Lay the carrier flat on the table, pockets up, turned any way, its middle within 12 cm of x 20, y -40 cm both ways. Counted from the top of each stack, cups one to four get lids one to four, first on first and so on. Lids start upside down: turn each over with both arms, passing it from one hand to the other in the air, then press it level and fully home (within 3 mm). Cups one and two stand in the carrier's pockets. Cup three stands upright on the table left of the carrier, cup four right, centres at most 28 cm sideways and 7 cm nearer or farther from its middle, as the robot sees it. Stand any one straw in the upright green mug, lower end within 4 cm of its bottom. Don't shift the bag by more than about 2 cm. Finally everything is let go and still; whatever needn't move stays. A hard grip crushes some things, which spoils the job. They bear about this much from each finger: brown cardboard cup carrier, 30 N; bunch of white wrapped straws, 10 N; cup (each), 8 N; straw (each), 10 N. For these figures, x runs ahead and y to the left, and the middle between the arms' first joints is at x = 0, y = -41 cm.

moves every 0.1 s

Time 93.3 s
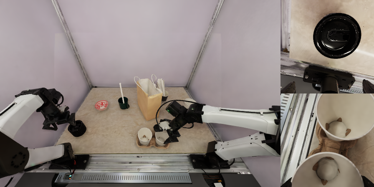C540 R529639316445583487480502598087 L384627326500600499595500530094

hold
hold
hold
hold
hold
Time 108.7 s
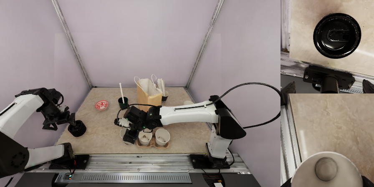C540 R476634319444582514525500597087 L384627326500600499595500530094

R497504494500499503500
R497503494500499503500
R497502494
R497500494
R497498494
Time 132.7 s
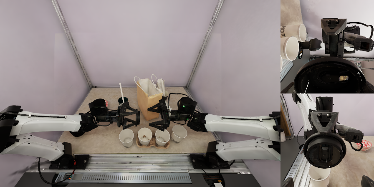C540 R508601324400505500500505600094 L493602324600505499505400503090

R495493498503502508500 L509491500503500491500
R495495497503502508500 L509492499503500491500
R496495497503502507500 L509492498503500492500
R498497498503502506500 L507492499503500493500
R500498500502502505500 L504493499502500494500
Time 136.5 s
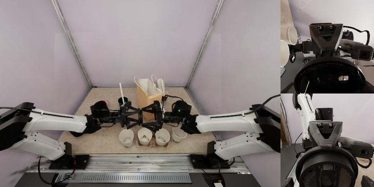C540 R499599323400497502502503600094 L496600324600496499496400501090

R499498501
hold
hold
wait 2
R500501500500500499472
R500500500500500500472
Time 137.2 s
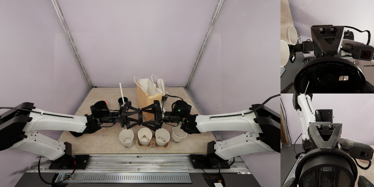C540 R499598323400496502502502600081 L496600324600496499496400501090

R500501500500500499482
R500501498500499499490
R501501498500499499490
R501501498500499499491
R500501498 L500499501500500500514
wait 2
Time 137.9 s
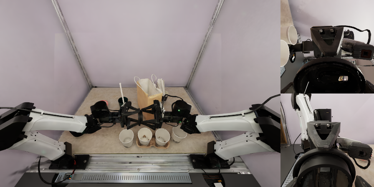C540 R499599324400497503503503600077 L496600324600496499496400501093

hold
hold
hold
L485500500
L470502500
L456503500
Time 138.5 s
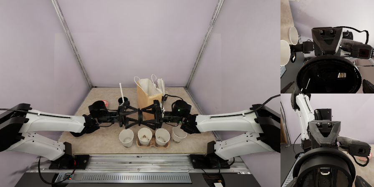C540 R499598323400497503503503600077 L492600325600495501495400500094

L463504498
R502504499500499494490 L465513495498502509500
R503507498500499487490 L466523494495502518500
R503507498500499486490 L467528494495502520500
R503510498500500483490 L463533496494501523500
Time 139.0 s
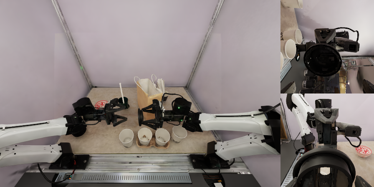C540 R499597323400505502502501600077 L477597326600501504501400498094

R503520498499500479490 L463541496493502527500
R502524498498501479490 L468538497493502525500
R503523499498501477490 L464531495494502524500
R505524499498501476490 L462531492494503525500
R505520501499502479490 L465529492493503522500
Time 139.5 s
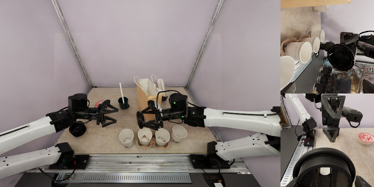C540 R499601321404526500501502600077 L463605328596527509527404503094

R506522501499502478490 L462528491493504523500
R507526500499502476490 L460530488493505523500
R506524501499502478490 L464526488493504520500
R505526501499502476490 L461526487493504521500
R506530501499502474490 L460527485492505522500
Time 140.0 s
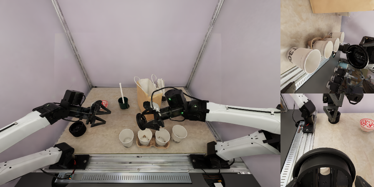C540 R500604320412547501501501600077 L449610329586550511549413506094

R506527501499502477490 L464523487492505519500
R507526501499502477490 L461524489492503521500
R509527501499502475490 L459525487492504522500
R508523501499502478490 L463521488493503519500
R508524501500502477490 L460520489494503520500
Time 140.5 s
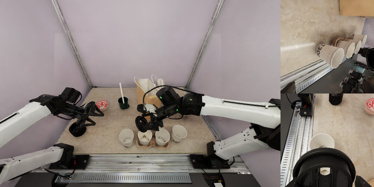C540 R501608320425566501502501600077 L435617330571569509568428512094

R511526500500502475490 L458521488494503521500
R509523501500502478490 L463518490494503519500
R509523501499502477490 L461518490493502520500
R512524501499502475490 L459518490493502521500
R510521501500502477490 L463515491493502519500
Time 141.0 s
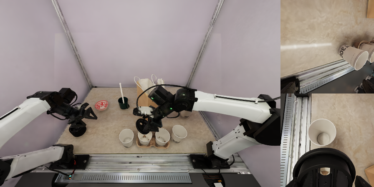C540 R501612319442581501502501600077 L421622330553585508583447515094

R511522500500502476490 L460516491493501520500
R514523499500502475490 L458517491492502521500
R513520500500502477490 L462515491493501518500
R513521500500502476490 L460515492492501519500
R515522499499502474490 L459516492493501520500
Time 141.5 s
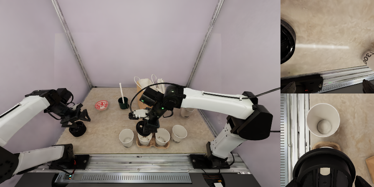C540 R502615318461592500501500600077 L407627331532595507593468518094

R514520500499502477490 L463514493493500518500
R515521499499502475490 L461516493493500520500
R518521499500503475490 L462517493492500519500
R516518499500503476490 L464518493492500518500
R515516499500503481490 L472523493493500514500
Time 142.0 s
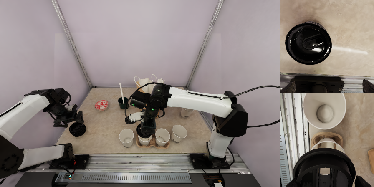C540 R502620317481598500500500600077 L393630332509599505597490521094

R516513501500504486490 L481526492493501509500
R514509502500504490490 L487527491493501506500
R511507502500504493490 L490524492494500504500
R508507502500504494490 L493521493495500503500
R507507502500503495490 L495519492495500502500
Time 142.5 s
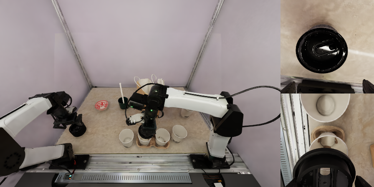C540 R505621317488599500501500600077 L389636332502600504598497521094

R506507502500503495490 L496518492494500501500
R504506502500502496490 L496518491494500501500
R503505502500501497490 L496518490494500501500
R501502501 L497516489494501501500
L498513489494501500500
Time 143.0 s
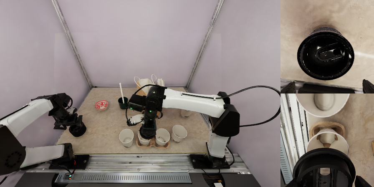C540 R506623317492600500503500600077 L388639332500600504598499521094

L499511490494501500500
L500510489494500500500
L501510488493500500500
L501510488493500499500
L501510487493500499500
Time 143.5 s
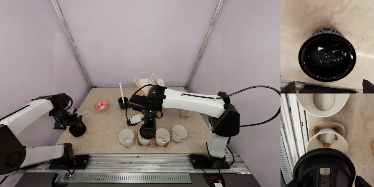C540 R506623317492600500503500600077 L387640332500600503598500521094

L501508489494500499500
L501505492496500499500
L500502495
L500501497
L501500497
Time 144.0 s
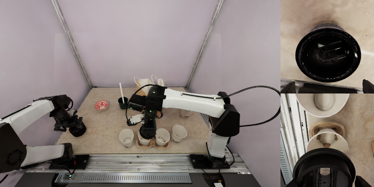C540 R506623317492600500503500600077 L387642331500600500598500521094

L501500498
L501500498
hold
hold
hold
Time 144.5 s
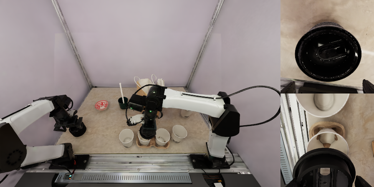C540 R506623317492600500503500600077 L387642330500600499598500521094

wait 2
R494509502502500502490 L500506501
R488517504504500502490 L500511501
R488519504504500502490 L500511502
R491524503504500501490 L499512508
R494527501 L497511513503500501500
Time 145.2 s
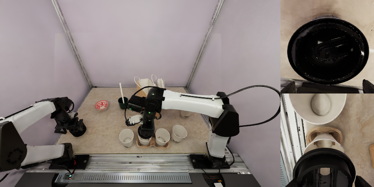C540 R504626318490599503503498600077 L388646328501600496598500521094

R496524500 L497509513503500501500
R496516500 L497506516504500501500
R496510500 L496502518504500501500
R498510499 L496501519504500501500
R499510499 L496499517504500501500
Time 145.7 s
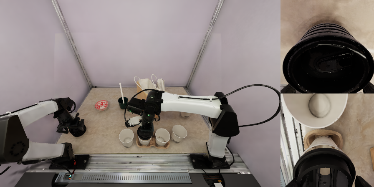C540 R503628319489599504503497600077 L387649331501600495598500521094

R500510498 L496497519505500501500
R500509498 L496495521506500501500
R500507499 L495494523505500501500
R500504500 L495493525506500502500
R500503501 L495492523506500502500
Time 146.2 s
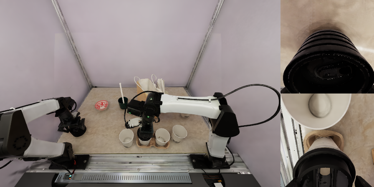C540 R503630318489599504503496600077 L387650333502600494598500521094

R501503501 L496493519506500502500
L496492516506500501500
L496493515506500501500
L496493515506500501500
L497493515506500502500
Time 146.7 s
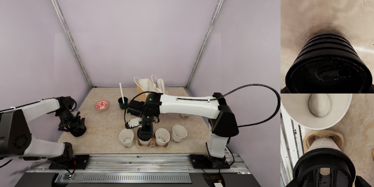C540 R503631318490599504503496600077 L386649334501600495598500521094

L497493513505500501500
L498496509503500501500
L499498504
hold
hold
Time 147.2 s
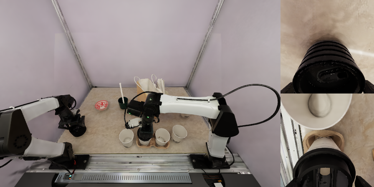C540 R503631318490599504503496600077 L386648337501600499598500521094

R500504500499500499490
R500509499499500497490
R501514499498500496490
R502518498498500495490
R504518499498500495490
R504519498498500495490
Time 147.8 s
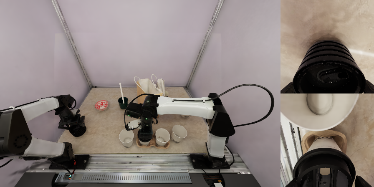C540 R503634318494600503503497600077 L386648337500600498598500521094

R504518498498500495490
R504518498498500495490
R505521497498500494490
R506523497497500493490
R506526497497500492490
R507529497497500491490
R508530497497500491490
R508530497497500491490
R508530497497500491490
R508530497497500491490
R508530497497500491490
R508530497497500491490
R508530497497500491490
R508530497497500491490
R508530497497500491490
R506522498497500493490
R504515499498500496490
R502507499499500498490
R500500499500500500490
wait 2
R500501500500500500519 L500500500500500500492
R500501500500500500519 L500500500500500500492
R500501500500500500516 L500500500500500500494
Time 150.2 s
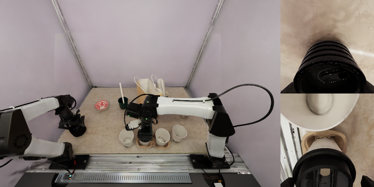C540 R503635318494600503503497600094 L386648337500600498598500521090

hold
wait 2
R501480501 L502481500500500500506
R501459501500500502500 L505462499
R501457502499500508500 L518457499501500494500
R502463501499500514500 L531460494502501487500
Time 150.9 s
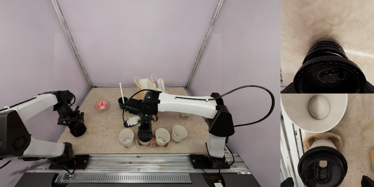C540 R501628319490599504503496600094 L387639340501600501598499520090

R508477498498500513500 L537474486500501484500
R505477499498499518500 L544480484499501480500
R496475499499498522500 L548480487500501479500
R493476500499498523500 L549479491501501478500
R491476500499497525500 L551478492502500477500
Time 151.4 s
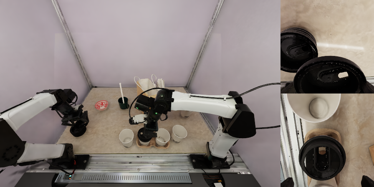C540 R506625319476597503506498600094 L402634336520598501597480517090

R489475501499497526500 L551477493502500477500
R489476500499497525500 L550478493502500477500
R488473501500496526500 L551477493502500477500
R487473500500496527500 L552476493502500476500
R489474500500496526500 L551477494502500476500
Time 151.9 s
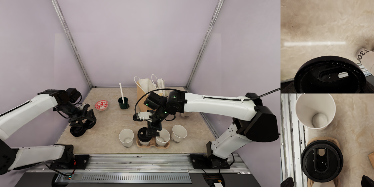C540 R507623320456590502507501600094 L418628333541591501590459514090

R489472500500496527500 L551477494502500475500
R487470500500496527500 L552478495502499475500
R488470500501496527500 L550481495501500476500
R488469500501496527500 L551481495501500476500
R488469500502496528500 L551480496501500475500
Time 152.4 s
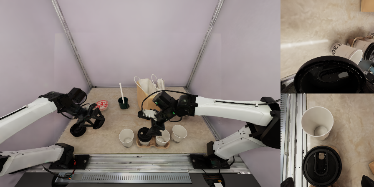C540 R507620321438578502507504600094 L435623330561579502579439511090

R489468500502496527500 L550480497501500475500
R489467500502496527500 L551478497502500474500
R489465500502496528500 L551476499502500474500
R490466500502497527500 L550475499503500475500
R490465500502497528500 L550473500503501474500
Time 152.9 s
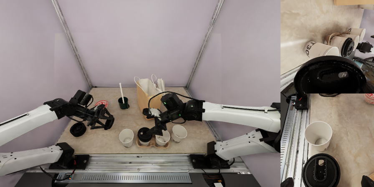C540 R507617321422563502506504600094 L452619327577563502563423509090

R491463500503497528500 L551472500504501474500
R491463500503497528500 L549471501504501474500
R492462499503497528500 L550469500504501473500
R493461499504497529500 L550467502505501473500
R494462499504497528500 L548469502505501474500
